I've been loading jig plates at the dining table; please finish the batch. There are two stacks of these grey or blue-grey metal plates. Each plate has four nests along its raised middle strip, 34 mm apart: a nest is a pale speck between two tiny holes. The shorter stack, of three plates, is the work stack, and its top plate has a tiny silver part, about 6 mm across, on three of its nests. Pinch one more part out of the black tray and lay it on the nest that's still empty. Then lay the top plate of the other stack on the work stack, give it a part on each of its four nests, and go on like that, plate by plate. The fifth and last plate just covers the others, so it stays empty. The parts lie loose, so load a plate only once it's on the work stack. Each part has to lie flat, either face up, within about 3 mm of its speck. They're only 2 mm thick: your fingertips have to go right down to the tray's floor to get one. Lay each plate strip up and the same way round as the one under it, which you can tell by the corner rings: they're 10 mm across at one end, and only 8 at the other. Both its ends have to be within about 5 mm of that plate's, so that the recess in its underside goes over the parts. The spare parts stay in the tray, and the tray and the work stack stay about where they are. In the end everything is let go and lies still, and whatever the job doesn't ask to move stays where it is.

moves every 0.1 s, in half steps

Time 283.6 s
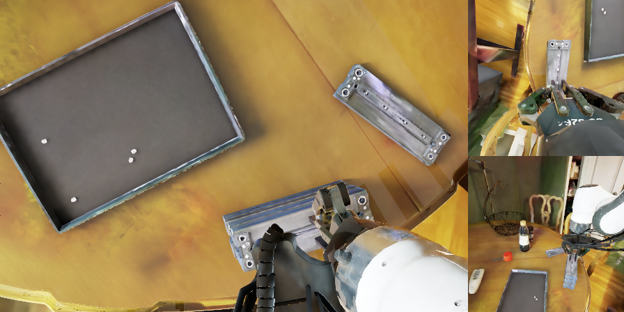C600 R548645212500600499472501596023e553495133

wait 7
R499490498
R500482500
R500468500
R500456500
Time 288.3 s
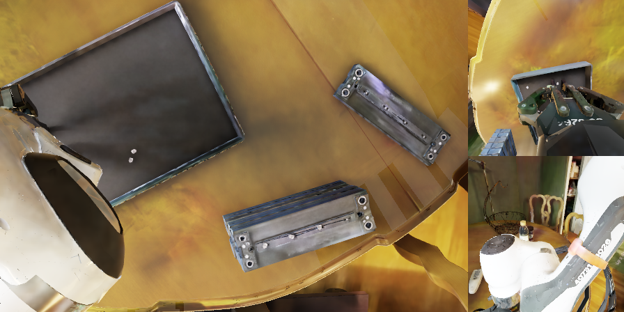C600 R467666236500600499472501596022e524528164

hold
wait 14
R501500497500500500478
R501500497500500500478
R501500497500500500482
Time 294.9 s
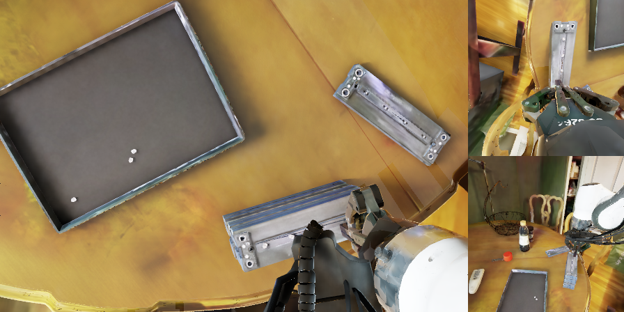C600 R556644212501600499473501596003e555495132

R501502519
R501500519
R501498519
R501498519
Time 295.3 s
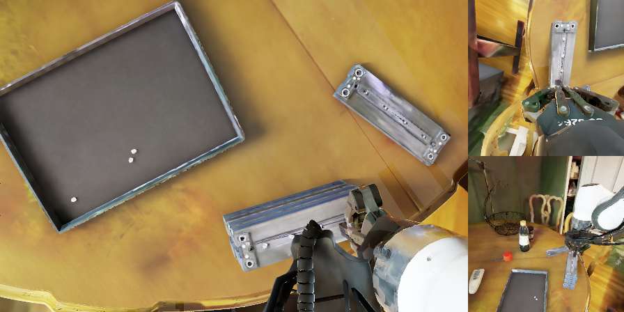C600 R556645212501600499473501596003e555495133

R501498517
R501498517
R501500513
R501500508
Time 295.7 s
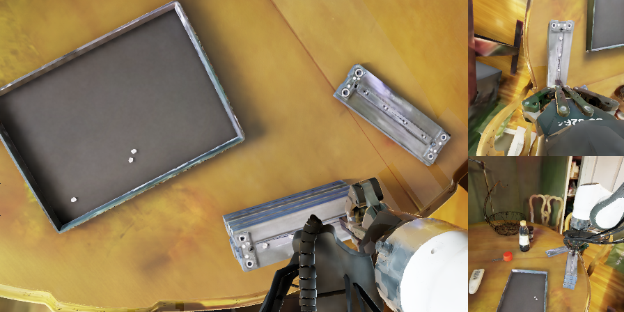C600 R556644214500600500472500596003e555496133

hold
hold
hold
R500498496
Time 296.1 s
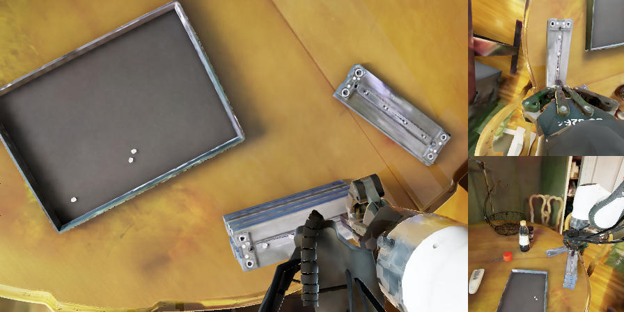C600 R556645215500600500472500596003e556496134

R498498496
R498498496
hold
hold
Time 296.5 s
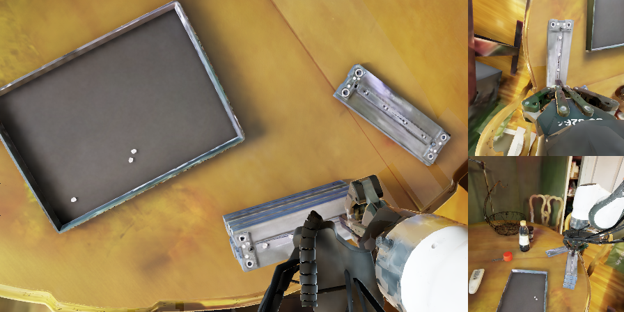C600 R556645214500600499472501596003e556496134

hold
hold
R502498499500500500519
R502498499500500500519
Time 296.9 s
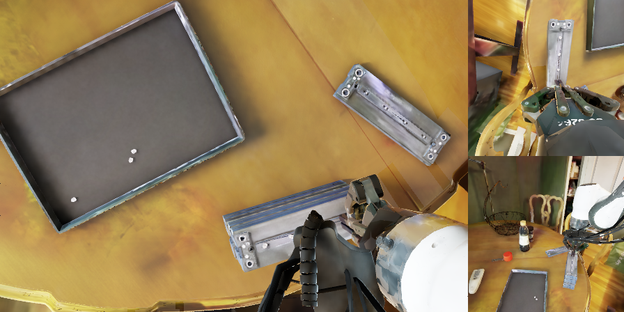C600 R556645214500600499472501596010e556496134

R500498500500500500517
R499498498500500500506
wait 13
R499492498
R499486498
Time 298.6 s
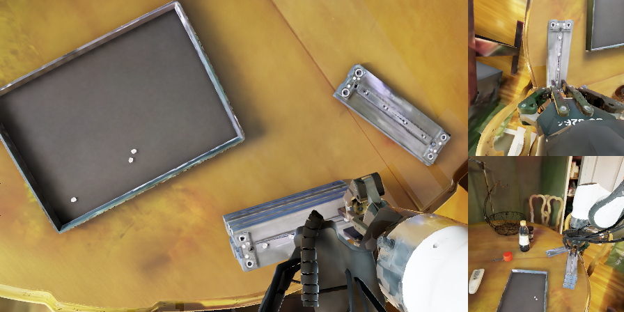C600 R556644214500600499472501596022e556496133

R500472500
R500460500
R502462499
R502468499
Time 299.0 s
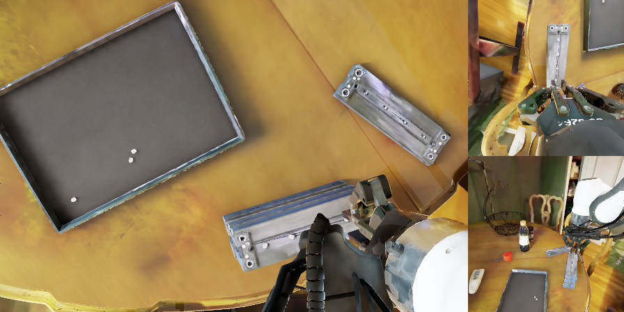C600 R556640214500600499472501596022e555494130

R508474510500478500500
R516476517500456500500
R523484525500440500540
R527490534500432500540
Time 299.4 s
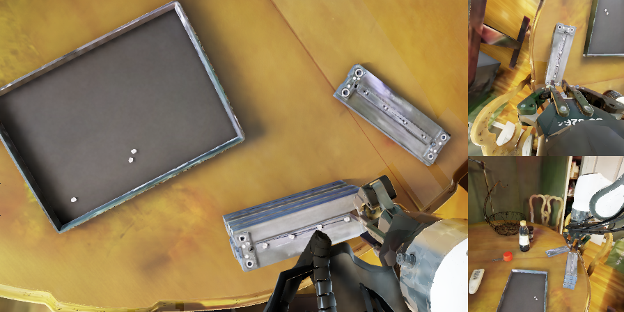C600 R558636216500600499453501588030e555493128

R529498538500430500540
R527504541500428500540
R528512542500426500531
R527520545498424501521
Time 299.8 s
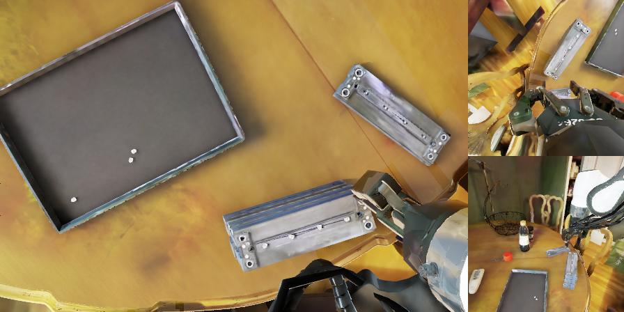C600 R562634219500600500424500565070e556494129

R528526547498424501511
R529528549497424499500
R529532551497426499500
R529532551497426499500
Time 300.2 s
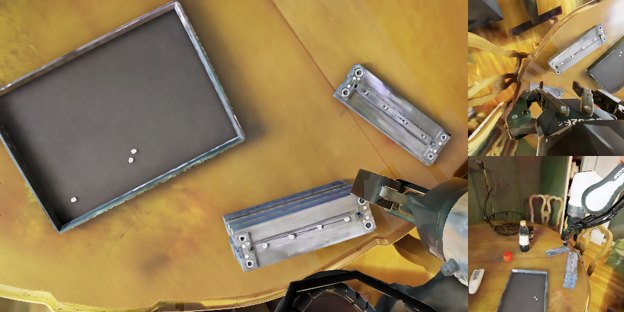C600 R565635224500600500405500532076e558495133

R531536550499424498500
R533536549499424498500
R535540548499422498500
R534542551499422498500
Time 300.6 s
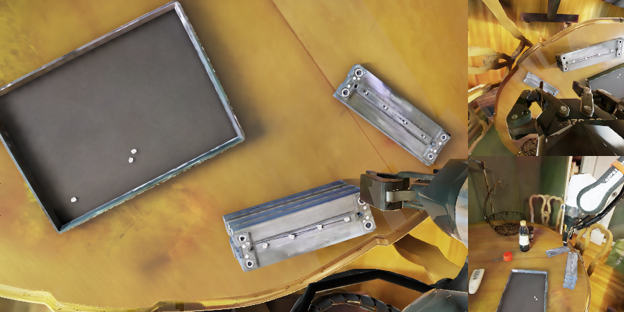C600 R568638228499600500400499494076e561498137

R534546551499424498500
R535548553501424497500
R535554553501424497500
R533558554501424497500
